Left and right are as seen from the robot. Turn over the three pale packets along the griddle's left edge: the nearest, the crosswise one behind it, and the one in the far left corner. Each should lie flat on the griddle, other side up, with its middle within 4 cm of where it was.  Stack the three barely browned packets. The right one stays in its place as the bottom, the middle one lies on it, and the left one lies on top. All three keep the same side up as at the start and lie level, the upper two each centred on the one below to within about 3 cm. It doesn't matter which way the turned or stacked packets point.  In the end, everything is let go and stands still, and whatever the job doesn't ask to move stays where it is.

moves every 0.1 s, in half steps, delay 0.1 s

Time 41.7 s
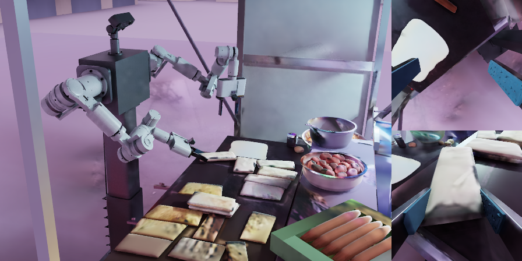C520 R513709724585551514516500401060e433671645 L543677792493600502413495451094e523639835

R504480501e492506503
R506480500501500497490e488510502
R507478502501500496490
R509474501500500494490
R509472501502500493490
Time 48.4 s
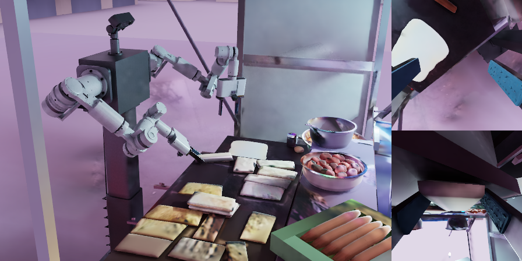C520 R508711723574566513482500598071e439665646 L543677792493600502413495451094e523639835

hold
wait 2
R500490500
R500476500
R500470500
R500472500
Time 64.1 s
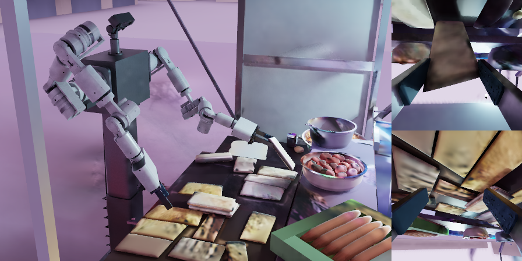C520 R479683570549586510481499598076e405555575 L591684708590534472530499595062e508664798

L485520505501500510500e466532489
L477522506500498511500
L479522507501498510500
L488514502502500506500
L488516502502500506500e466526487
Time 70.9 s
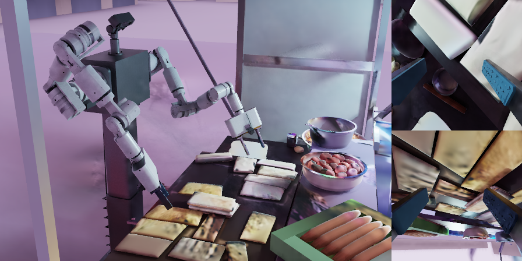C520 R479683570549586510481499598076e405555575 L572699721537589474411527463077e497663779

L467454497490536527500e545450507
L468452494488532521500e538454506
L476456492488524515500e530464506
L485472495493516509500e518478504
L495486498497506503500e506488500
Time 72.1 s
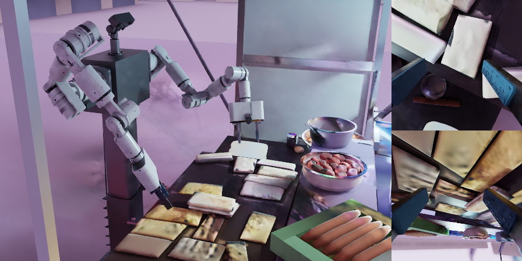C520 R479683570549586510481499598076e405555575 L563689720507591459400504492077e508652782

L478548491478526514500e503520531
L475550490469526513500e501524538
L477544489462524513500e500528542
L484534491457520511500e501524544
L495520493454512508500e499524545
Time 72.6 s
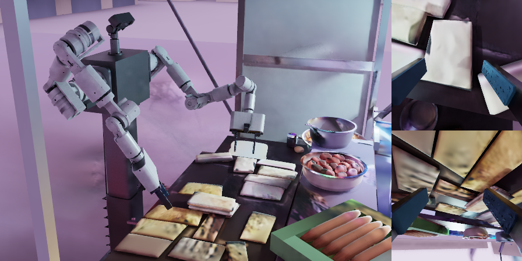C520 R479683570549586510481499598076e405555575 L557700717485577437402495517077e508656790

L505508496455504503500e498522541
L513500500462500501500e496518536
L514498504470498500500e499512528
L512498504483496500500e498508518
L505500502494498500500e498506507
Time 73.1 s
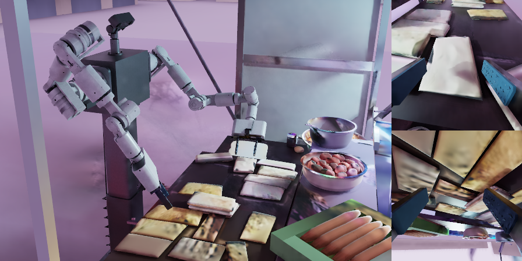C520 R479683570549586510481499598076e405555575 L559702717482552416402500521077e508661799

hold
hold
hold
hold
L505510496500498500516
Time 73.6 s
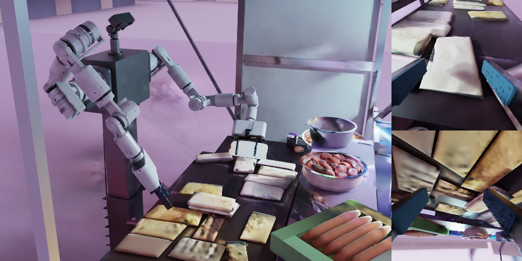C520 R479683570549586510481499598076e405555575 L559702717482550415402500521077e508661800

L510520492500498500516
L507526495500498500508
L504526499
L500528500
L500518500
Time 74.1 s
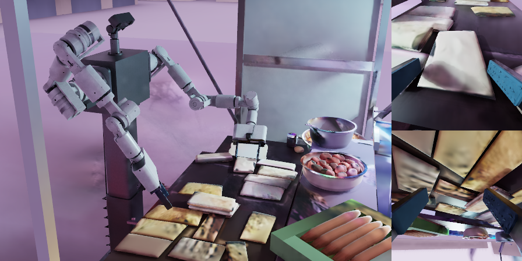C520 R479683570549586510481499598076e405555575 L561708716483550415402500519093e509660800

L500510500
L500510500
L500506500500500500492
L500502500500500500492
L500500500500500500483
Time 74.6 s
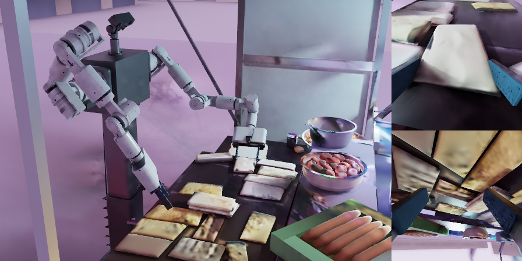C520 R479683570549586510481499598076e405555575 L561711716483550415402500519088e509660800

L500500500500500500483
L500500500500500500483
L500500500500500500492
L500500500500500500492
L499488498500500500492
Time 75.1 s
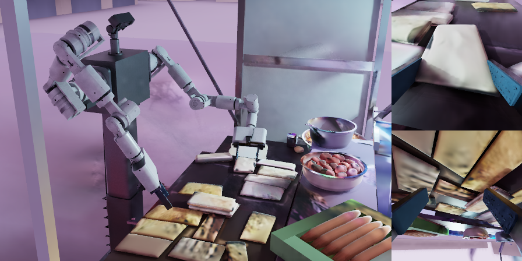C520 R479683570549586510481499598076e405555575 L561711716483550415402500519086e509660800

L499476496
L499472496
L499472496
L499482496
L497482492498500501490
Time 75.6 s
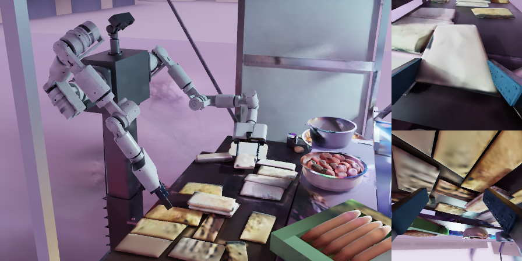C520 R479683570549586510481499598076e405555575 L561705716484550415402501519086e509661799

L499476490494500502490
L498474488492500501490e504498505
L498474488494500500490
L498472488494500502490
L497472486492500503490
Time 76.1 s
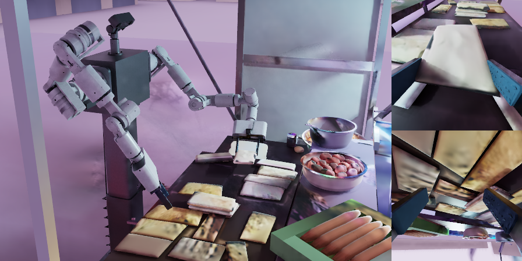C520 R479683570549586510481499598076e405555575 L560699713483546413402500519086e508661799

L498474488492500501490
L496474489494500500490
L496474489494500502490
L498474488494500502490
L498474488492500501490
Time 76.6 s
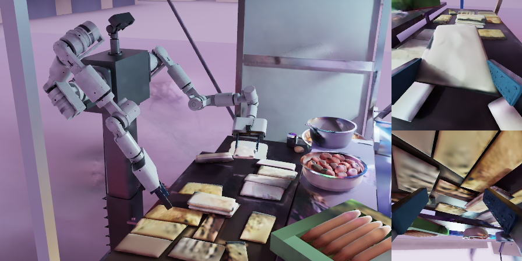C520 R479683570549586510481499598076e405555575 L559693710483541410402500519086e508661798

L497472486492500501490
L498472488494500502490e505498507
L496474489494502502490e505498509
L498486494
hold
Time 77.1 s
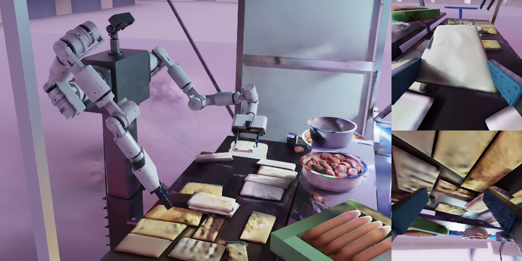C520 R479683570549586510481499598076e405555575 L558686706481535408402500520086e508660798

hold
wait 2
L500500500508484542490
L500500500517468583490
L500500500518464591490
L499500498518466591490
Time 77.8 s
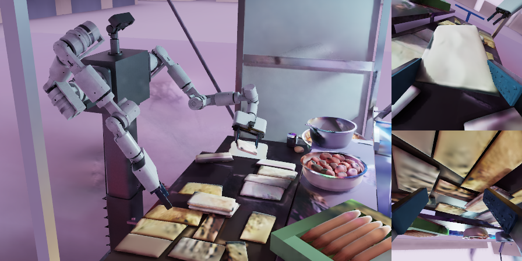C520 R479683570549586510481499598076e405555575 L559686707482535408408460503086e508660797

L499500498518466593490
L500498500520466593490
L500498500520466593490
L500500500518466593490e499498498
L499500498518466593490e500500500
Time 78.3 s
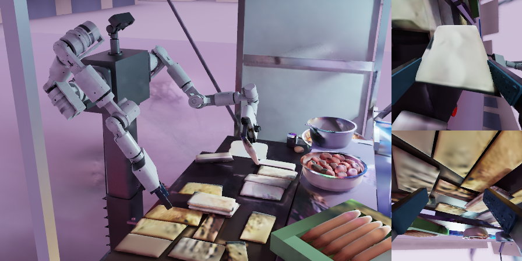C520 R479683570549586510481499598076e405555575 L559685707482535408479407469086e507659793

L499500498518466593490
L500500500520466591490
L500500500520466593490
L500500500518466593490
L500498500518464593490
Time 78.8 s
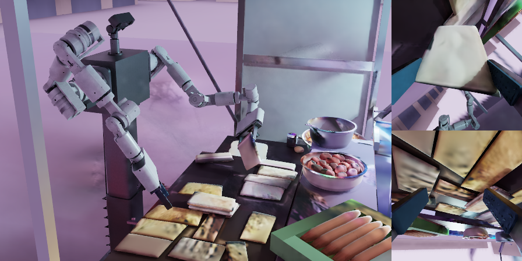C520 R479683570549586510481499598076e405555575 L559686707482535408568437462086e507658790

L500498500520466593490
L499500498520466591490
L499510498510480552504e498506505
L498524501501496510500e500512519
L501530502500500500490
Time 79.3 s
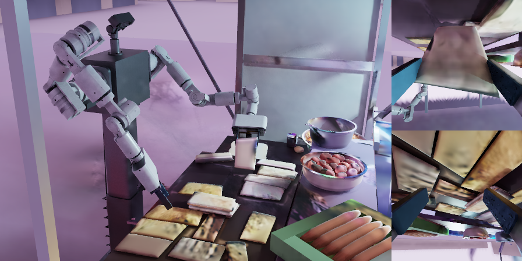C520 R479683570549586510481499598076e405555575 L559686706481535408598500480086e507656788

L500520500
L501516508504500501508
L504518518510500499500
L505520521514500497500
L503514516510500499500
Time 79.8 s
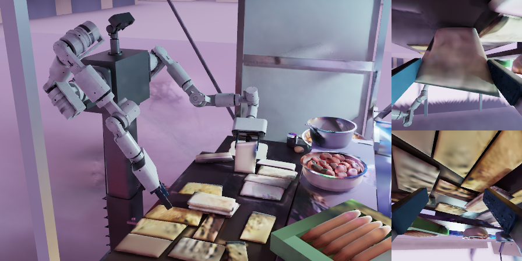C520 R479683570549586510481499598076e405555575 L559692708482539410598500480086e507657790

L503516514508500499500e499510515
L502522518512500498500e500512517
L503526520514500497500
L502518512508500499500
L502518512508500499500
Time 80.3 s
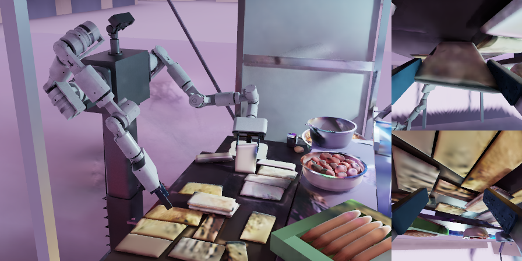C520 R479683570549586510481499598076e405555575 L561696712483547414598499480086e507658792

L501524515512500498500
L501528515514500497500
L501518508508500499500
L503518508508500499500e500508513
L501524510512500498500e501508515
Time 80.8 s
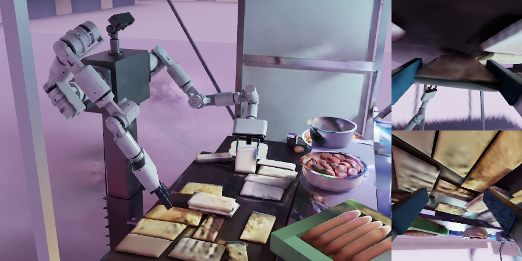C520 R479683570549586510481499598076e405555575 L561701715483555418598500480085e507659793

L500530513514500497500
L501520508508500497500
L502520506508500497500
L502526506514500497500
L500528506514500497500
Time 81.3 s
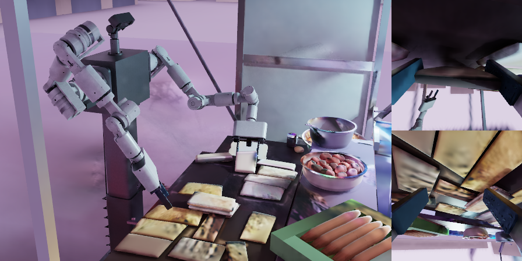C520 R479683570549586510481499598076e405555575 L561708718485564424598500480085e508660795

L499514504508500497514
L501504502502500499509
L500502500500500500505e503500509
hold
hold
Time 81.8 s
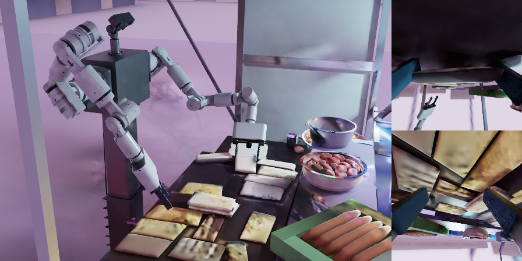C520 R479683570549586510481499598076e405555575 L561710718485567427598499480094e508660794

hold
L500488500
L500476500
L500472500
L500472500
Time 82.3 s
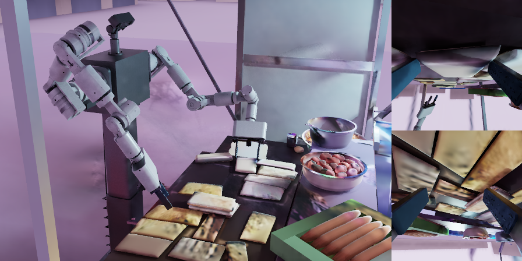C520 R479683570549586510481499598076e405555575 L561708719486567427598500480094e508660795

L500472500
L499472504
L501474508e508498516
L501476510e511498519
L502476512
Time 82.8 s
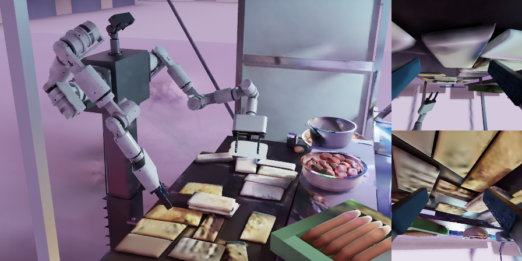C520 R479683570549586510481499598076e405555575 L561700719486567427598499480094e509659795

L501484508
L503484508
L501478510
L501472510
L501474510
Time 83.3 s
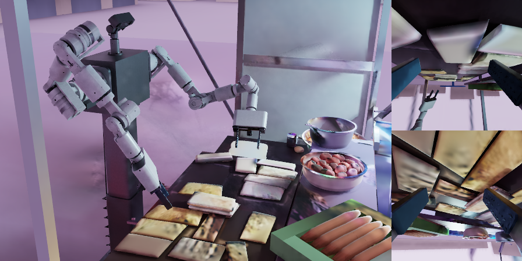C520 R479683570549586510481499598076e405555575 L562695722485567428598499480094e510658797

L503484508
L502484506
L501476508
L501474510e510492516
L501474510e510492516
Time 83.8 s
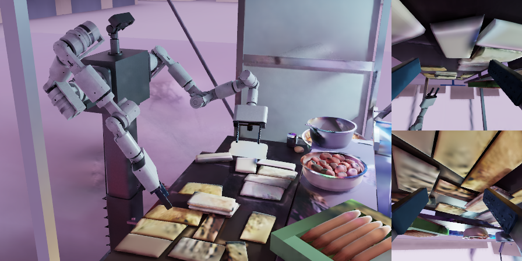C520 R479683570549586510481499598076e405555575 L562689724485567427598500480094e512656798

L501474510
L501474510
L501474510
L501476508
L501476508
